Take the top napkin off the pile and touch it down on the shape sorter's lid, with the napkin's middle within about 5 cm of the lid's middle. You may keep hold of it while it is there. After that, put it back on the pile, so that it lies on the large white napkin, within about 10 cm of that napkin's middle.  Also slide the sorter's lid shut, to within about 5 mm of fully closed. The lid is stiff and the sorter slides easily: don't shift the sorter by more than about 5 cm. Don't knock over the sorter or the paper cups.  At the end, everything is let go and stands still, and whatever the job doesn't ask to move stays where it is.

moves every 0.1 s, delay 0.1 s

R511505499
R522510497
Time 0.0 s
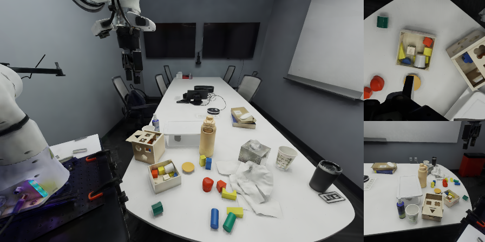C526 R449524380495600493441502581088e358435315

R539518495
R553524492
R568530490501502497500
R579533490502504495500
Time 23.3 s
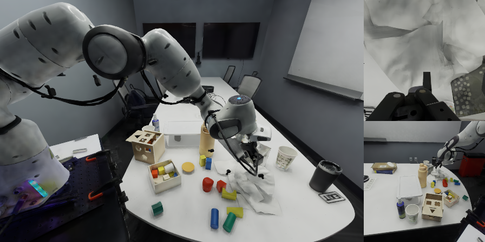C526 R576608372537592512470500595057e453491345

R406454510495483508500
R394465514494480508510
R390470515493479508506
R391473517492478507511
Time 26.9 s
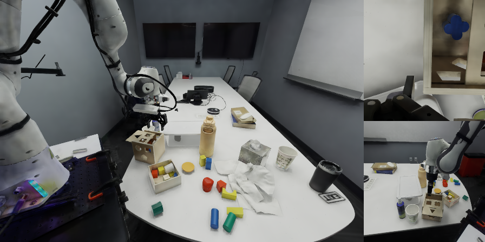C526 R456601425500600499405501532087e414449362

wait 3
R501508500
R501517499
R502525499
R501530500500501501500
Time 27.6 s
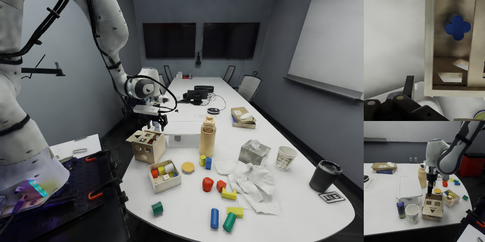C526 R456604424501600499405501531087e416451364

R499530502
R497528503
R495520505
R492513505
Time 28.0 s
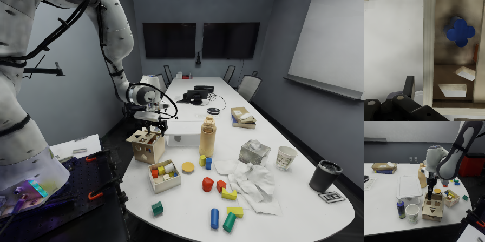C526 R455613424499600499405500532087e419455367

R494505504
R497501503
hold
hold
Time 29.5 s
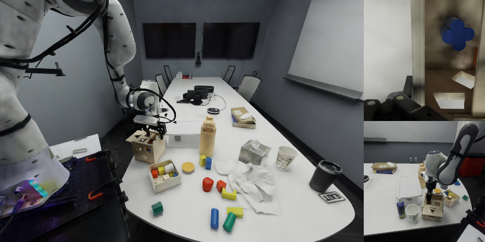C526 R454617425500600499405500532087e421458371

R504501499500500500489
R507501498500500500479
R506501497500500500488
R509500496500500500477
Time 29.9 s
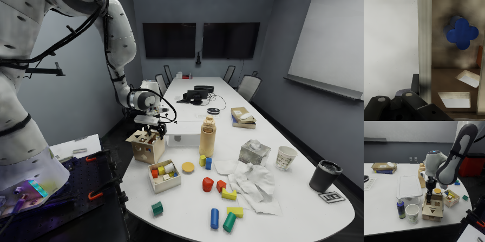C526 R456617425501600500406501533067e421458371

R507500495500499501486
R506500496500499501488
R505501495500499501484
R506500495500498502488
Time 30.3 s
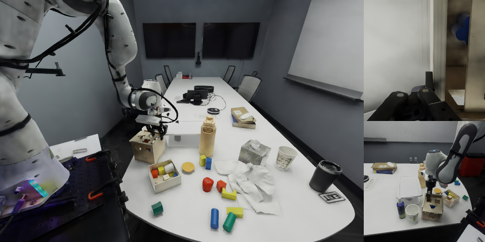C526 R458616425501600500406501534050e421458370

R505500495500498502490
R504501494500498502487
R505500494500498502488
R505500494500498502490
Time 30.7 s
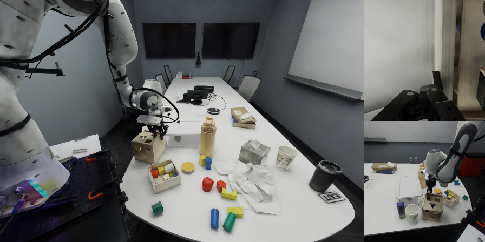C526 R460616424502600500406502534029e422459370

R501501495499498502471
R499501496499497502471
R499501496499497502472
R499501496499497502490
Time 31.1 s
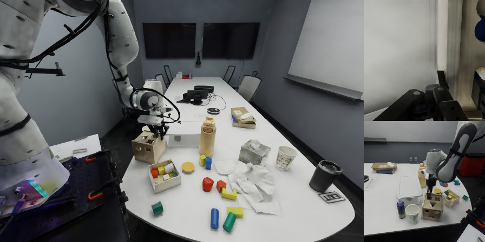C526 R461616424502600500406502534029e422459369

R499501496499497502490
R499501496499498502490
R499501497
R499501497
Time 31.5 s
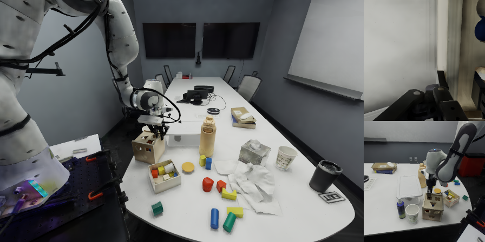C526 R461616424501600500406501533029e422459369

R499501497
R499501498
R499501498
R499501499
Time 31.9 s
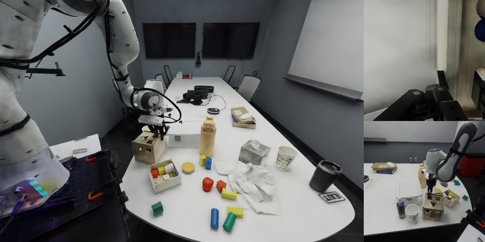C526 R461616423501600500405501532029e423459368

R498501499
R498501499
R499501499
R499501499
R499501499
R499501499
R499501499
R499501499500500501514
R499501499500500501512
R499501499500500501512
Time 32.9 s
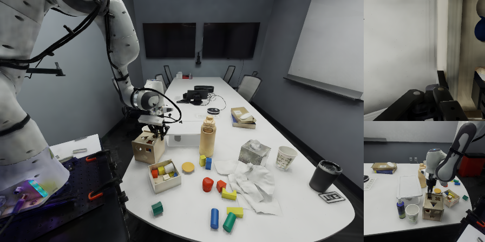C526 R461616423500600499405500532034e423459368

R500499502501500500506
R501496506
R502494507
R502494507
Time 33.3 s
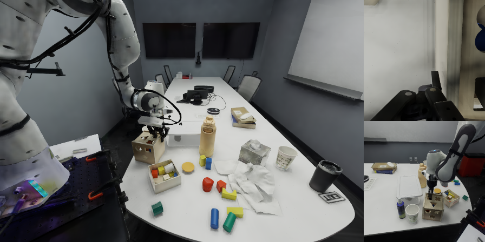C526 R460617422499600498405499532041e424459368

R503495504
R502496502
R501497500
R500497499
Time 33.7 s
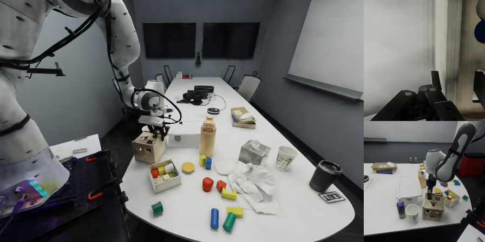C526 R461617423499600499405500532041e424459368

R500488499
R499478498
R497462498
R494449497
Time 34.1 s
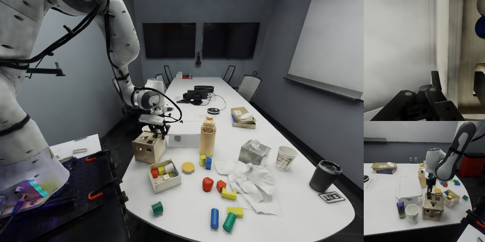C526 R462613424500600500405500532041e422456366

R490439497
R486435495
R482440493
R480447492
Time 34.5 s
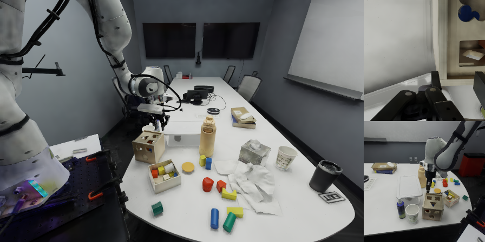C526 R461596427500600501405500532041e414448360

R481457491
R483465492
R488478491
R492488491
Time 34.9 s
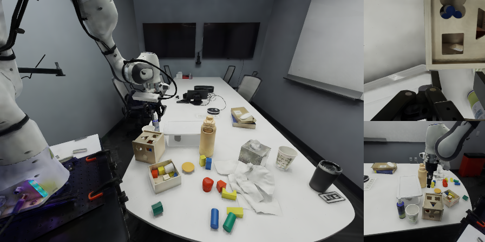C526 R457584427501600501405500532041e407442355

R495496491
R496500492
R496501493
R496501494
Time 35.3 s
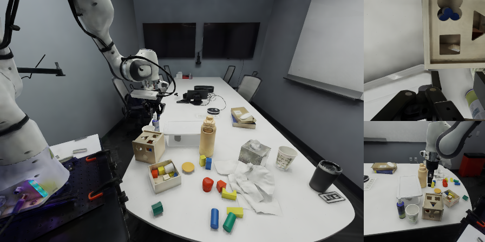C526 R456583426500600501405500532041e405441354

R497500496
R498499497
R499498498
hold
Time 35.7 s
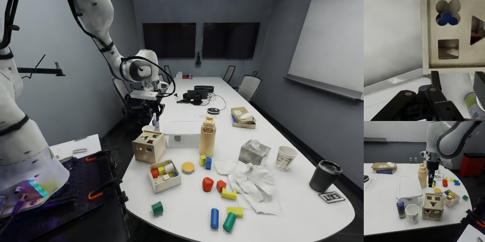C526 R455583425500600500405500532041e405441354

hold
hold
hold
hold
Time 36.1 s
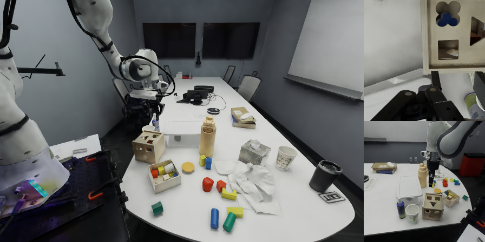C526 R455583425500600499405500532041e404440353

hold
hold
hold
hold
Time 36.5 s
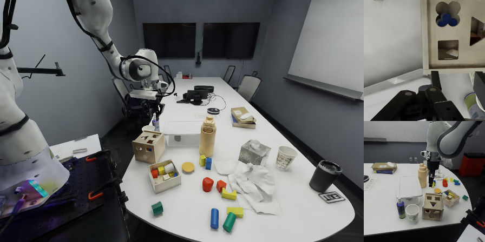C526 R455583425500600499405500532041e404440353

hold
hold
hold
hold
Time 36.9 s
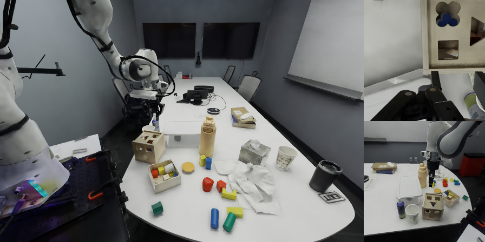C526 R455583425500600499405500532041e404440353

hold
hold
hold
hold
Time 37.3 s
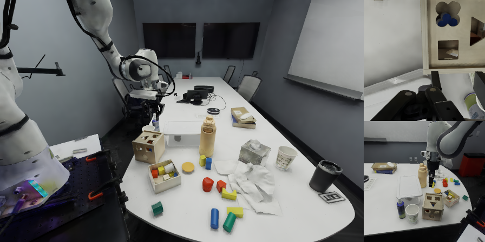C526 R455583425500600499405500532041e404440353

done
